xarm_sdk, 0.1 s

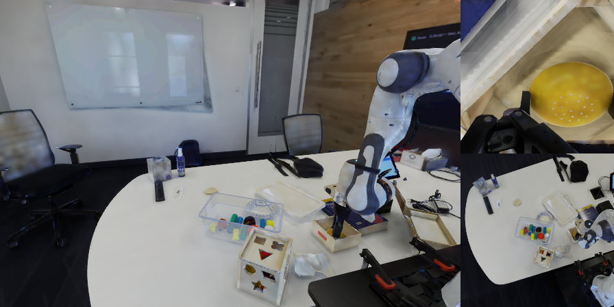R 460 -47 26, 9 -1 -100, -73 68 -7, 72. Camera -152 611 664, 90 -28 -35, -29 -96 2
arm.set_servo_cartesian([460.0, -46.6, 26.0, -175.8, 2.9, -132.4])
arm.set_gripper_position(699)

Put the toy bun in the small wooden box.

arm.set_servo_cartesian([458.7, -46.6, 28.9, -175.9, 2.9, -132.4])
arm.set_gripper_position(364)
